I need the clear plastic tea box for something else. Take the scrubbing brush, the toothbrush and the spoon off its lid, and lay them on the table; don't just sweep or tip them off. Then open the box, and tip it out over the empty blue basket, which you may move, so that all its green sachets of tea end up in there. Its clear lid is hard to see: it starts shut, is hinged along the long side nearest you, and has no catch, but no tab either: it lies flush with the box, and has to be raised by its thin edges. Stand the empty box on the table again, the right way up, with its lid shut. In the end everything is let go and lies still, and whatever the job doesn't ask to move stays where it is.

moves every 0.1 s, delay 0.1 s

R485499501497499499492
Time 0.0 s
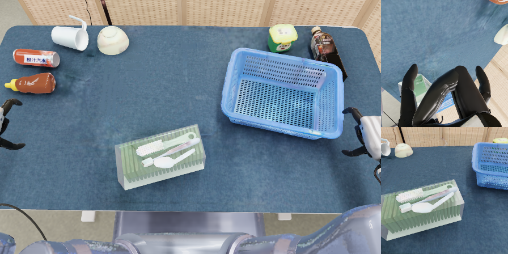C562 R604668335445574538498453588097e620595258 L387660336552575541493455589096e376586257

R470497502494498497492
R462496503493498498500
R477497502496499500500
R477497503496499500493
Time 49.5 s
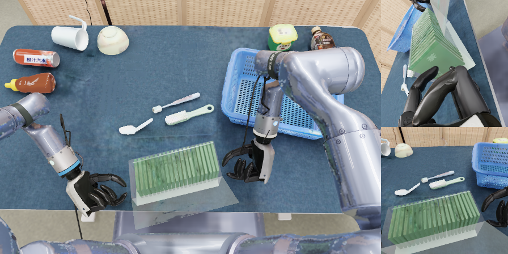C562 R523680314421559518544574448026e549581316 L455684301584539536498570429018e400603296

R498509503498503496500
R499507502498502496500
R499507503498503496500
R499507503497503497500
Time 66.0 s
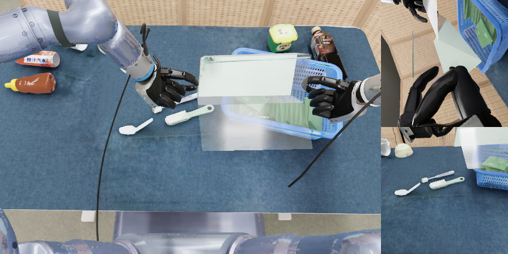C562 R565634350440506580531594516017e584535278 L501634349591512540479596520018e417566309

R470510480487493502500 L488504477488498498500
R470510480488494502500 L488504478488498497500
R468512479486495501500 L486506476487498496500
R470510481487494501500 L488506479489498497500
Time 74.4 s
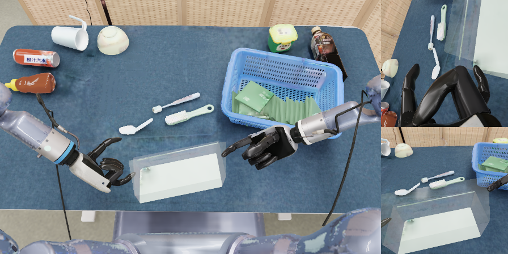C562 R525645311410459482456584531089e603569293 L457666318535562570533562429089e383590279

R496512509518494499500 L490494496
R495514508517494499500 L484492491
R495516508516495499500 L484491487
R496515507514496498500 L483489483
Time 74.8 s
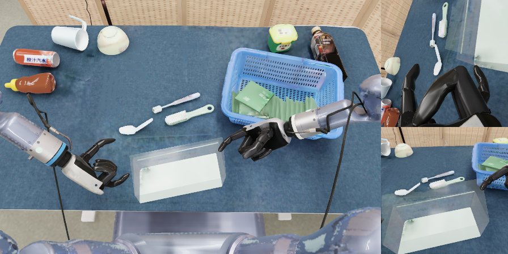C562 R524651314412468464453574548089e604572293 L452664316535562571533563429089e381588276

R496514506512497498500 L484486481
R496513504511497499500e506514496 L486483480
R497512503509497499500e506514496 L490483480
R498507502505498500500 L495489488
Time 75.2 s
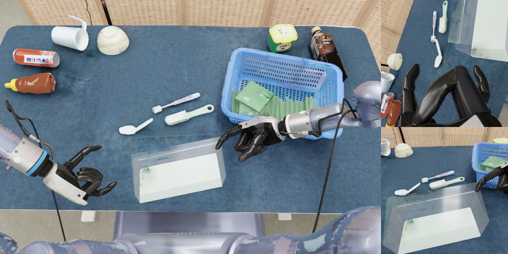C562 R523657316414478455453567558089e606576292 L446659309534562571533563429089e378583269

R498506502505499500500 L498495495
R498509502507498499500 L500497499
R497509501507498499500 L501497498
R497508501506499500500 L501497498
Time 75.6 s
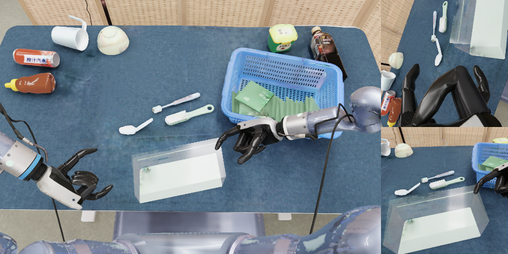C562 R523661317415484450452562562089e608579291 L445658307534562571533563429089e377581266

R498508501505499500500 L501498498
R498508501505499499500
R497506500505499500500
R498505500504499500500
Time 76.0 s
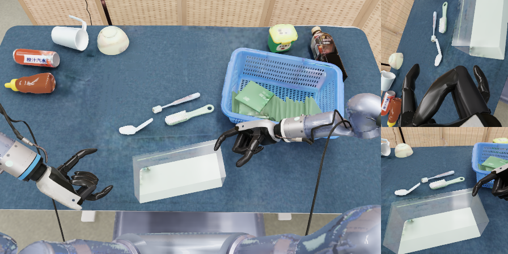C562 R523664317416489448451557566089e609582290 L446657307535562571533563429089e377581266

R498505500503499500500
R498505500504499500500
R498505500504499500500
R498505500503500499500
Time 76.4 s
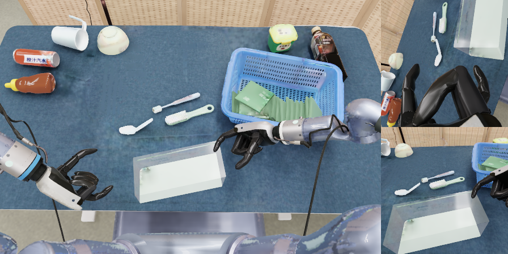C562 R523667317416492446451554568089e610584289 L446657307535562570533562429089e377581266

R498503501
R500503501
R500502501
R500502501
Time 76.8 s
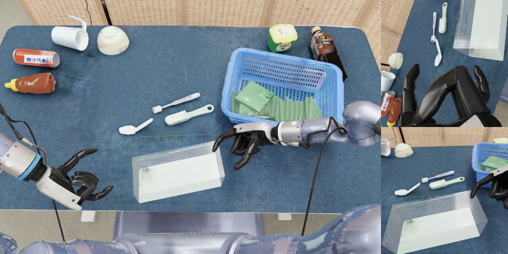C562 R522667317416494446451553569089e610584288 L446657307535562570533562429089e377581266

R501502501
R501502501
R501502501
R501502501
R506491501
R511479501
R523471504
R532469506
R539471508
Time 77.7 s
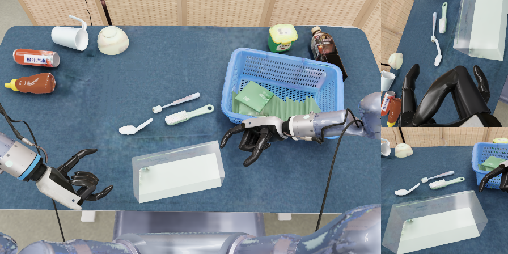C562 R529659317417494445451553569089e611578285 L446657307535562570533562429089e377581266

R540471507
R524482504
R506493502
R498498499
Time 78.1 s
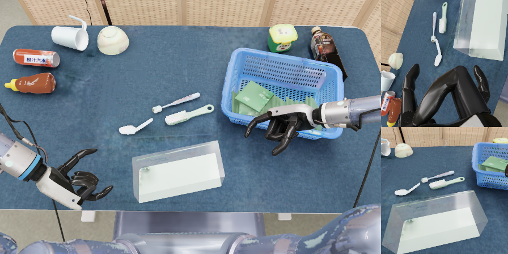C562 R541651320416495446452553570090e613571279 L446657307535562570533562429089e377581266

R499498501
R499498501
R499498501
hold
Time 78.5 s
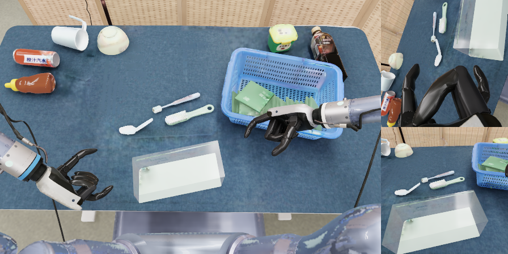C562 R541651320416494446451553569090e613571279 L446657307535562570533562429089e377581266

hold
hold
hold
hold
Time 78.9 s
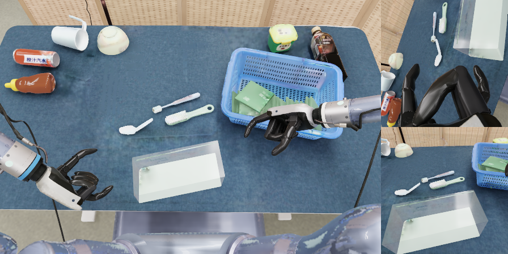C562 R541650320416494446451553570090e613571279 L446657307535562570533562429089e377581266

hold
hold
hold
hold
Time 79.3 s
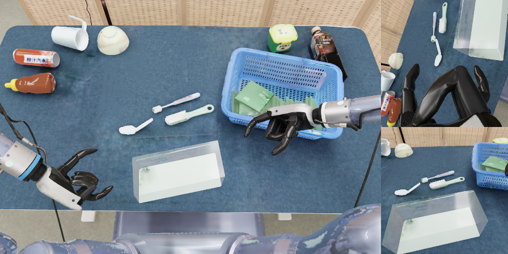C562 R541650320416494446451553570090e613571279 L446657307535562570533562429090e377581266

hold
hold
hold
hold
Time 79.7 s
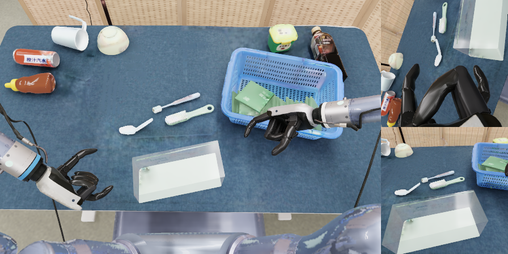C562 R541650320416494446451553570090e613571279 L446657307535562570533562429090e377581266

done
